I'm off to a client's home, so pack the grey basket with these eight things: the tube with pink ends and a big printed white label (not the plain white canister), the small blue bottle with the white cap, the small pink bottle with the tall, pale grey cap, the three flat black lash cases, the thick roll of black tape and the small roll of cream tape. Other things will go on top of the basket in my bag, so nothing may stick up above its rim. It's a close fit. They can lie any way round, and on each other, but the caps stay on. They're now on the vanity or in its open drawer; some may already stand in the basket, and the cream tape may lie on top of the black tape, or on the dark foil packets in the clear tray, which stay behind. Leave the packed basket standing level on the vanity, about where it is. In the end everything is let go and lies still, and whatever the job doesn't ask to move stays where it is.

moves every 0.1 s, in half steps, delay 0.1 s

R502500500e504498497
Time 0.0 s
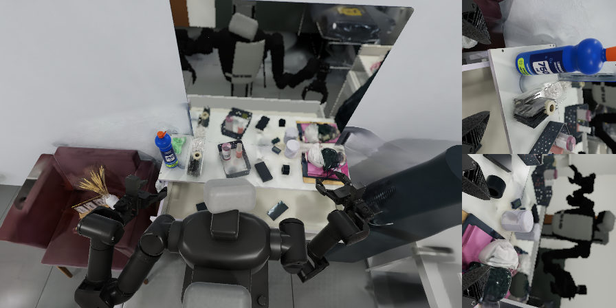C557 R613748390470527591594495533092e578777294 L418751377527556579595500468092e392747263

R504496501499498492500e515494490
R511492504498498484500e531488479
R513488508499494478500e544480469
R512486512498492474500e557472461
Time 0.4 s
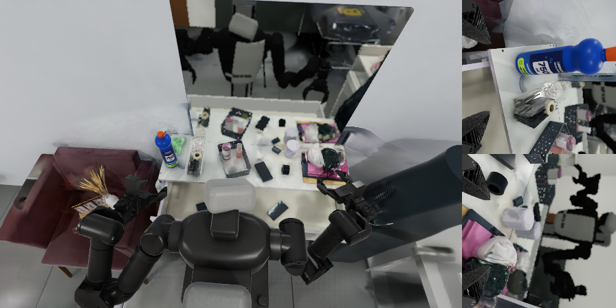C557 R615746391471530591593486535092e583774291 L418751377527556579595500468092e392747263

R509484517497490470500e568462455
R499480522497484468500e578448452
R488476528497482468500e584436453
R473476534499480468500e585422459
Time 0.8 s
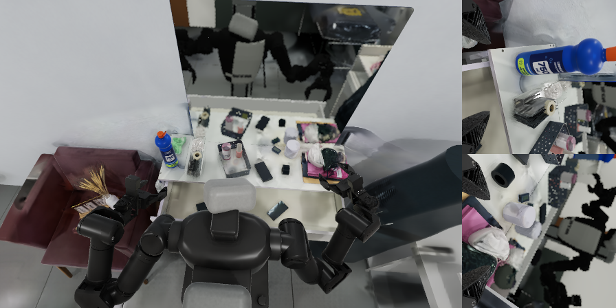C557 R615740396470537588583466543092e598764283 L418751377527556579595500468092e392747263

R452478542499474470500e586410465
R434482544498470476500e585398477
R414488547499470482500e580388492
R398496548498470490500e572384505
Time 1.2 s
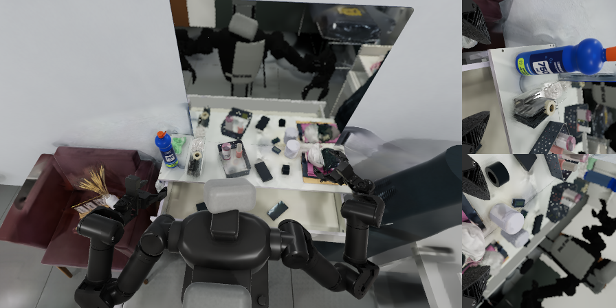C557 R601733406460540582566450557092e615744279 L418751377527556579595500468092e392747263

R382506546495468497500e564380525
R373514544494470503500e553382544
R366522539492474511500e541388558
R364532535488478516500e530398574
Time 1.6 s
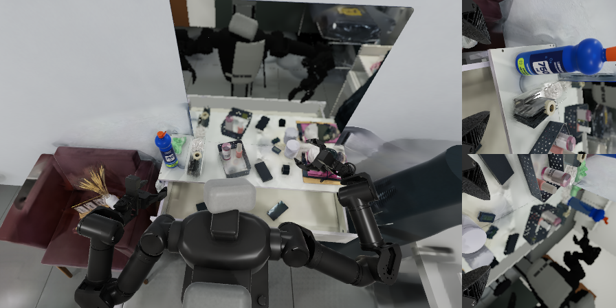C557 R575732416442539571554453570092e626721287 L418751377527556579595500468092e392747263

R365540533485482519500e518410588
R371548530481488523500e507424596
R381552526479494523500e495438598
R388558523479498521500e487454599
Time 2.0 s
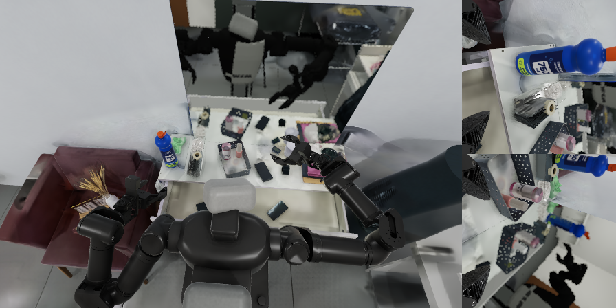C557 R547739423429535562554470579092e629704304 L418751377527556579595500468092e392747263

R400560523479502519500e480466596
R414564519476504518500e475480589
R425562513478506515500e474490579
R437554512482506513500e474494567
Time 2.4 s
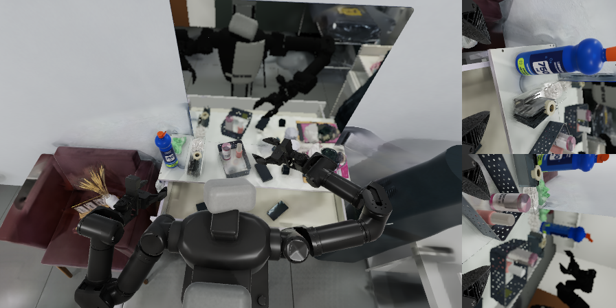C557 R529749428427533559560490579092e625699322 L418751377527556579595500468092e392747263

R453550507485506510500e478500554
R468540505489506506500e483502537
R482528501492502503500e489502522
R492510501e495500509
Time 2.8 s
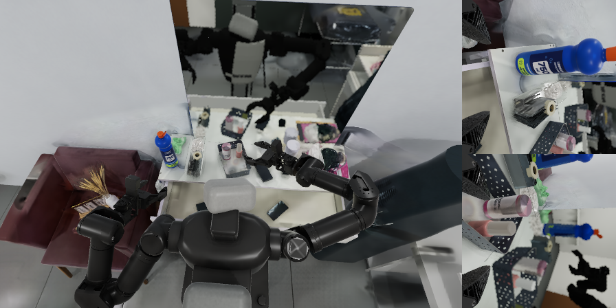C557 R521756429427534559563500578092e621698330 L418751377527556579595500468092e392747263

R500506500
hold
hold
hold
R492504501500500500460
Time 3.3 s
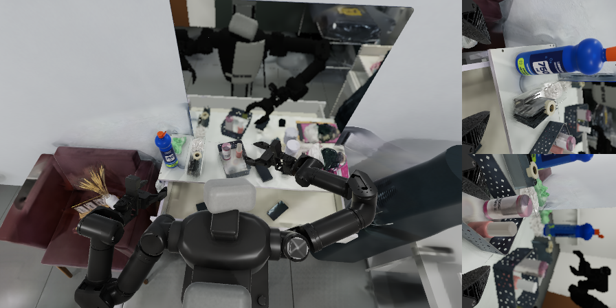C557 R521757429427534559563500578092e620698332 L418751377527556579595500468092e392747263

R484508504500500500460
R483508507500500500463
R489504506500500500481
R489504508500502500494
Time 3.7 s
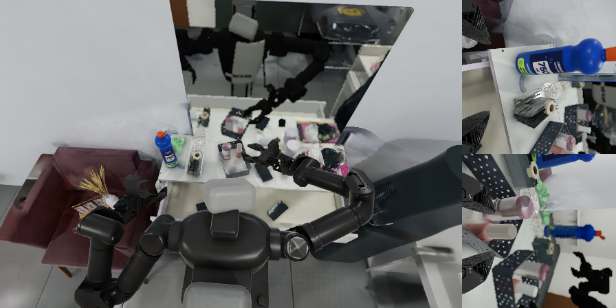C557 R518758430427534559563500578051e619698335 L418751377527556579595500468092e392747263

R488506512
R483506511
R487504510
R489502508
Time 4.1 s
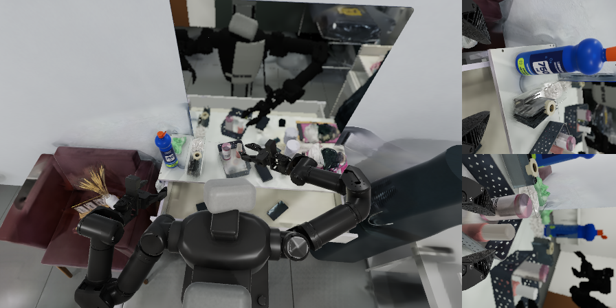C557 R516760432427534559563500577050e617699338 L418751377527556579595500468092e392747263

R491502509
R491502509
R493502507
R493502507
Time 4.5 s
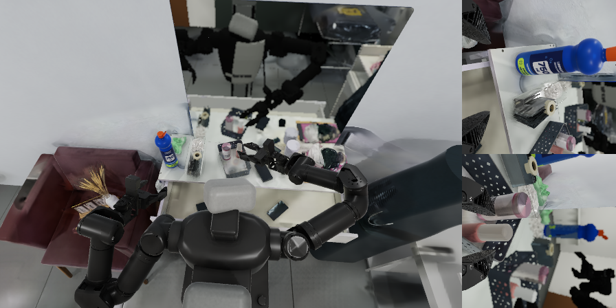C557 R514760433427534559563500577050e616699340 L418751377527556579595500468092e392747263

R493502507
R495500505
R495500505
R495500507
